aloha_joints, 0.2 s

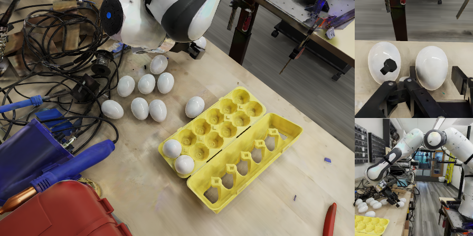R joints 1 51 -6 -83 2 91 -7, 508 -46 26, -69 0 -72, -1 100 1, 54. Camera 909 320 603, -31 -34 -89, -74 67 0
[0.020, 0.888, -0.113, -1.446, 0.031, 1.591, -0.120, 0.61]

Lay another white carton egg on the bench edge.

[0.019, 0.794, -0.104, -1.496, 0.022, 1.614, -0.187, 0.69]
